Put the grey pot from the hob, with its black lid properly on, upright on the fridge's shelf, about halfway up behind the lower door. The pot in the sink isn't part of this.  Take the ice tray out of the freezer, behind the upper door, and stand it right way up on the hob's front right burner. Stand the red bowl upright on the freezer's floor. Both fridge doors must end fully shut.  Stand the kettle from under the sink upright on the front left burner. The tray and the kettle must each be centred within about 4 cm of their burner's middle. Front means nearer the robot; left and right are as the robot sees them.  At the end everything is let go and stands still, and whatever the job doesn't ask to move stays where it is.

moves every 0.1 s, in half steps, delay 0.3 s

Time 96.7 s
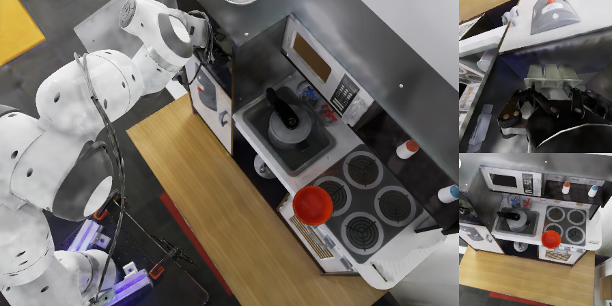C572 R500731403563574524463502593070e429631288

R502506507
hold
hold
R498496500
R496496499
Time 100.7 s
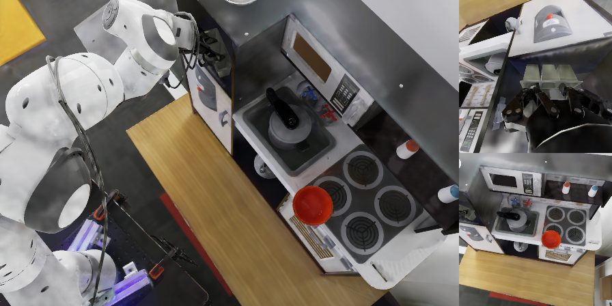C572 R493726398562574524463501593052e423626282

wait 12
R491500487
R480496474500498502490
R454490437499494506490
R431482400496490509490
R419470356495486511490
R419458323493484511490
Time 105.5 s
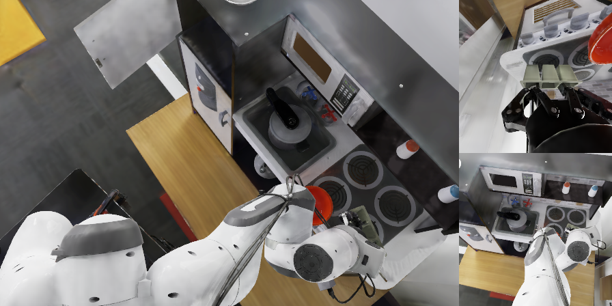C572 R589746274559577524465498594051e457640242

R521514499496498491490
R516504496494498492490
R508504494493498494490
R506504493493498494490
R506504493493498494490
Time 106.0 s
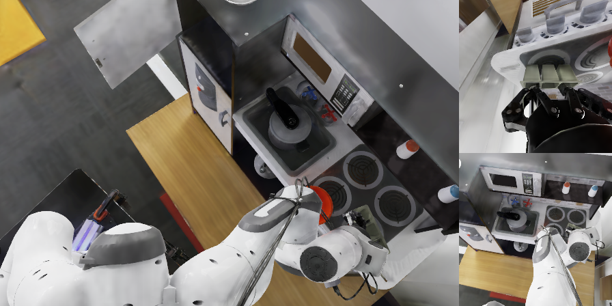C572 R594752276560575526464497593051e463647240

R506504493493498494490
R506504493493498494490
R506504493493498494490
R506504493493498494517
R506504493493498494517
R506504493493498494517
R506504493495498495511
R504502493
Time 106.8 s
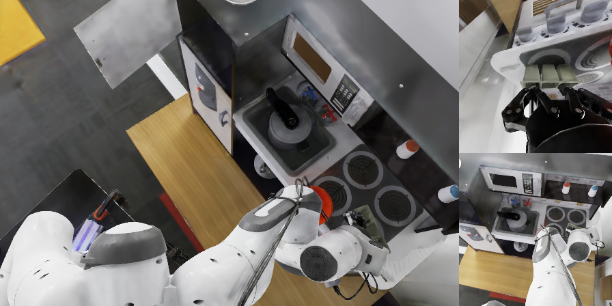C572 R594752276561575526464497593055e463647240

R503498495
R501496494
R500496498
hold
hold
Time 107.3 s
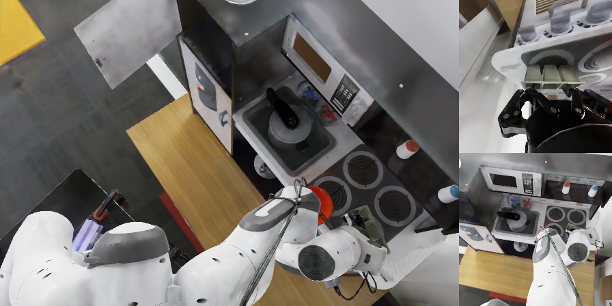C572 R595753275562574525463500593069e464648240

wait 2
R488486497
R479474493
R461448490
R441424489500498498500
R420414496503496495472
R404412502504494493472
R381434507505490497475
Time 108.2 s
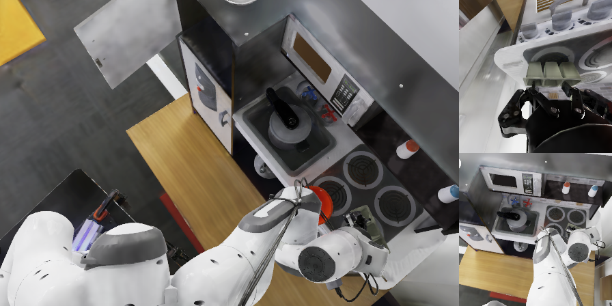C572 R595750275563573525463500593069e462646239

R362454508506486500485
R349478503507484504495
R346492498508482508500
R357502493506482508500
R373506495506484508500
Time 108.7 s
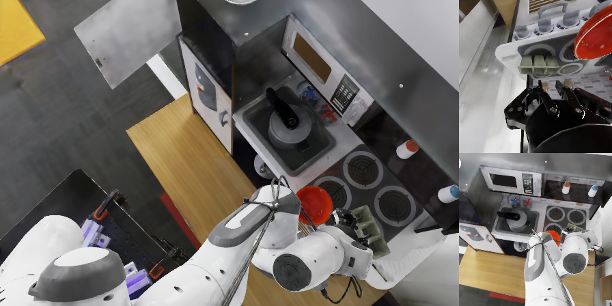C572 R581736277565569532458496591040e451637229

R401506500506486508500
R426506506506488508500
R455502507505492505500
R474500506503494503500
R486500505
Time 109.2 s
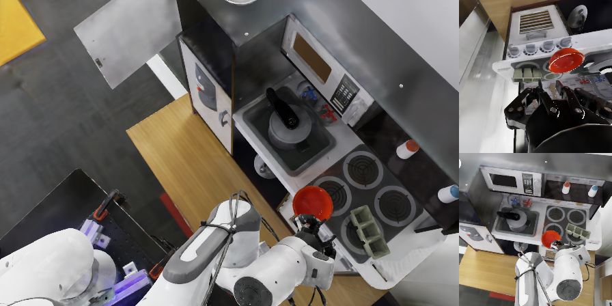C572 R559736276559570541450491586040e438633215

R491498504
R493498504
R493498502
R496498501
hold
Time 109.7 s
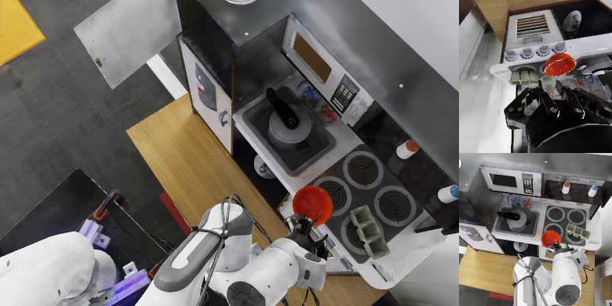C572 R556736276557570543449489585040e435633212

hold
hold
hold
hold
R507512506
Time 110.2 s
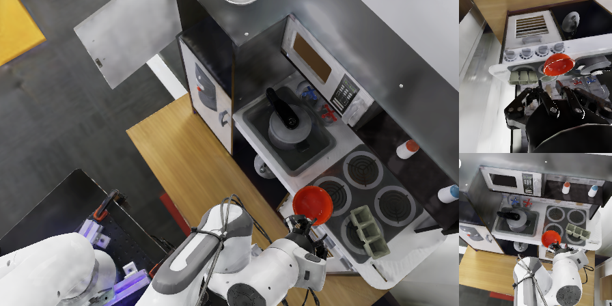C572 R555736277556570544448488585040e435633211

R512524511
R526550521
R540568529
R548570531
R552564530
R550556523
R549548519
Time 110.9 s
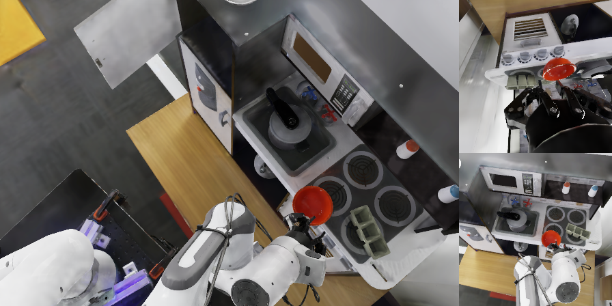C572 R556743279554571545447488584040e440636212

R544540513
R538534512
R532522506
R524514502
R519506497
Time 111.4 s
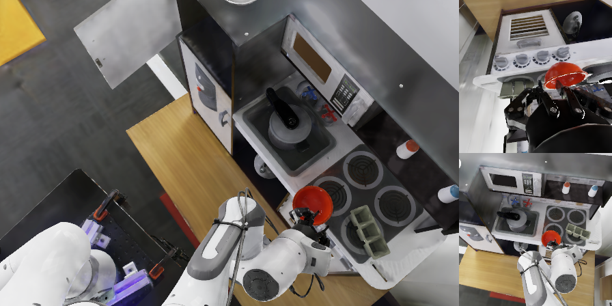C572 R561752284554571546447487584040e450643214

R516502496497504497500
R514502495497504497500
R514502495
R511502497
R507500498
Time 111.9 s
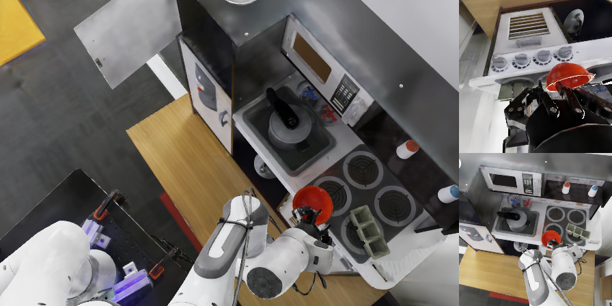C572 R563754285554570546447487584040e453646215

hold
hold
hold
hold
hold
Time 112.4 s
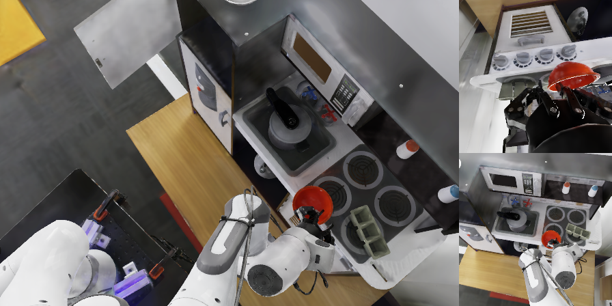C572 R565755285556570544447489584040e454646216

hold
hold
hold
hold
hold
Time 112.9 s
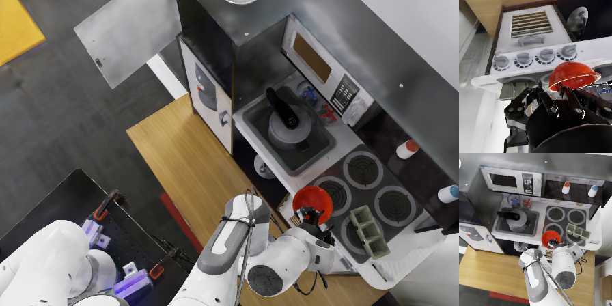C572 R565755284556570544448488585040e454646216

hold
R496500501
R495502503
R495502503
R495502503
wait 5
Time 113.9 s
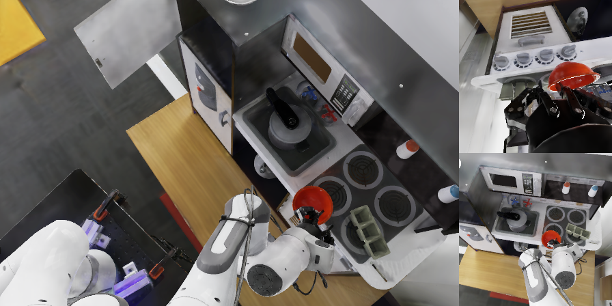C572 R565755285556570544448488585040e454645216

R500500500500500500460
R500500500500500500460
R500500500500500500463
R500500500500500500473
R500500500500500500483
R500500500500500500491
R500500500500500500491
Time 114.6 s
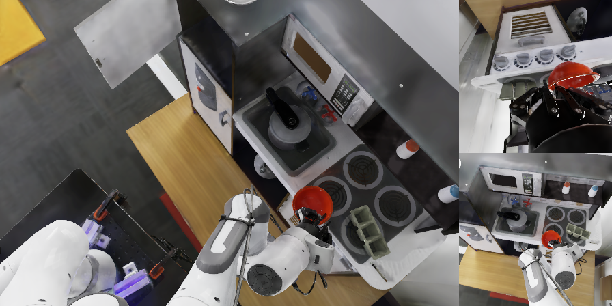C572 R565755285556570544448488585013e454645216

R500500500500500500491
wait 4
R499486498
R497472497
R493450494
R490434491
R486440488
R485450488
R486470490
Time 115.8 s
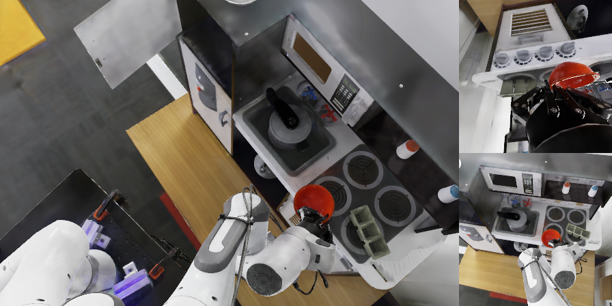C572 R565751285557570544448489585009e452643217

R489486493
R495494497
R497496497
R500496498
R501494496
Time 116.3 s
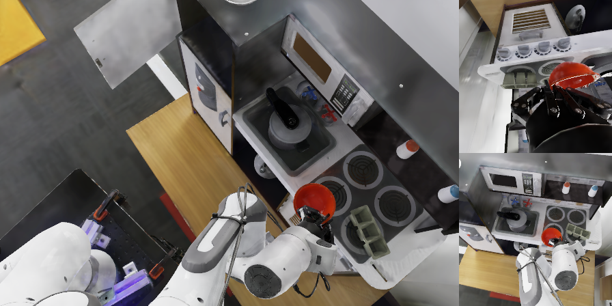C572 R563744284557570543448489585009e447638217

R501494496
R502494499
hold
hold
hold
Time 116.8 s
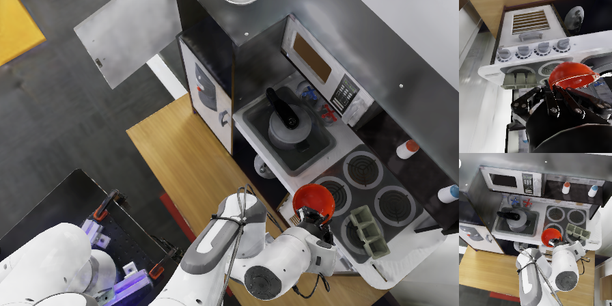C572 R563744283556570544448488585009e446638217

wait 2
R487498509
R473494518500498498491
R434488541500494498491
R401482555500494498491
R369476570499492498491
R349474575497494495491
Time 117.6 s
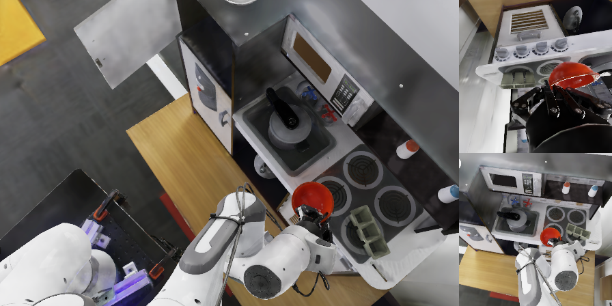C572 R561743286555570545447488584009e445637217

R341472579497492495491
R340472579495492495491
R347468583495492497491
R356464587493492496491
R370460597491490496491
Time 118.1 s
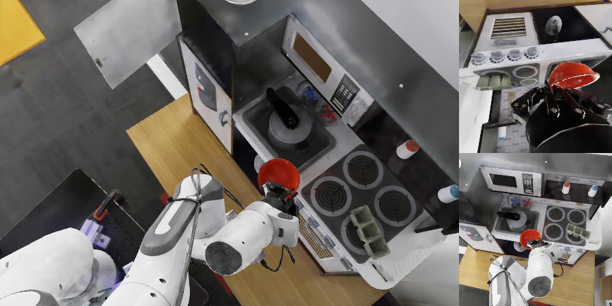C572 R538738302551570551441485579009e436631219

R383456604490490498491
R404454616487488501491
R420450628487486503491
R445444643486484507491
R464434656486484507491
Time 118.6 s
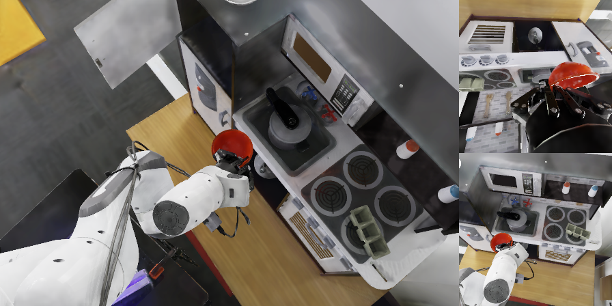C572 R509733322544573553434487574009e422621230

R485428655491488504491
R497428650494494500491
R504436631
R508440614501502494491
R511444596506504491491
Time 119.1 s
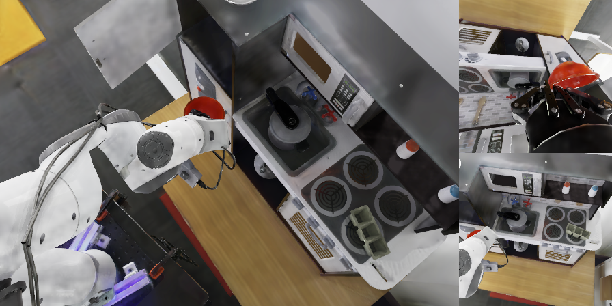C572 R493730346531583547427488568009e411616247

R511442585509504490491
R511440579511506488491
R509438577512506486491
R508438574514506485491
R508438572516508486491
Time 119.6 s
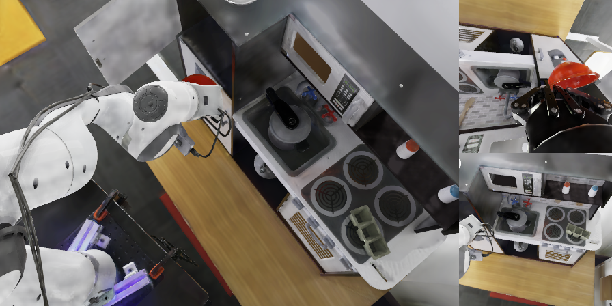C572 R488730362530585543429490570009e410616259

R508436572519508484491
R508436574521508483491
R505436576523508483491
R502436575522508485491
R501438579524508486491
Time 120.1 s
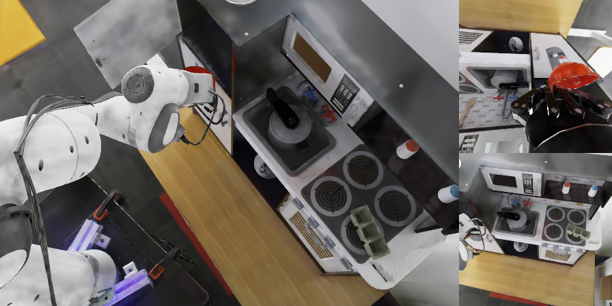C572 R486732369535585539434493575009e411617265

R499438578522508485491
R501438579522508485491
R501440579520508487491
R502440581520508487491e479506534
R504440582518508486491e474508537
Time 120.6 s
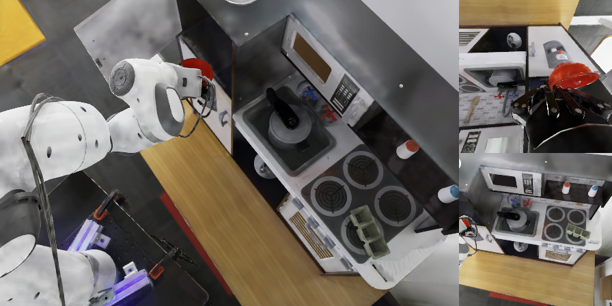C572 R484733375543581540440493580009e412618270

R505442584519508484491e471510540
R506444588518508486491
R517450595518506486491
R529454598518506488491
R549456601515502489491
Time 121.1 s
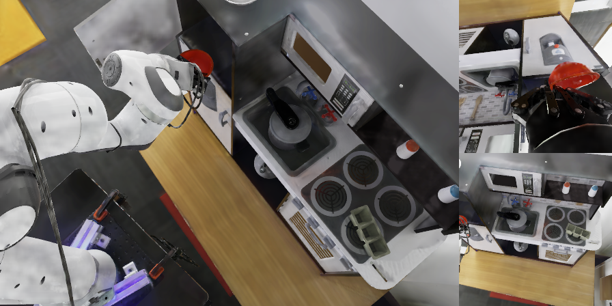C572 R483735382551577538447492585009e410621278

R566460606513500489491
R576464606512498493491
R578468607512492495491
R566472597509488496491
R553478584509486496491
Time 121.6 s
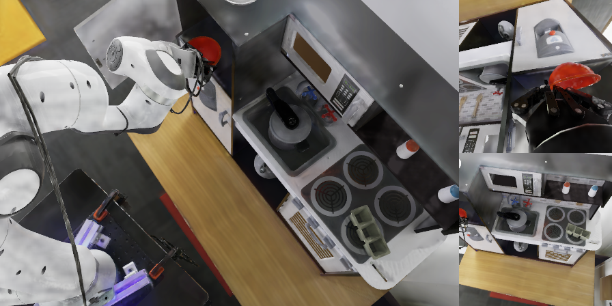C572 R490736393557573537454492589010e408626289

R500500500500500500491
R500500500
R487490493
R487488493
R487486495
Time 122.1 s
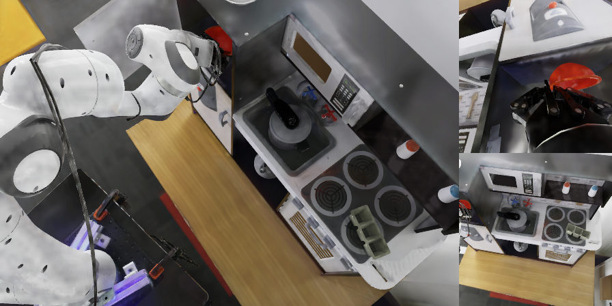C572 R500736400559572536457490590010e412631297

R487484495
R487482495
R487480495
R486478497
R486476497
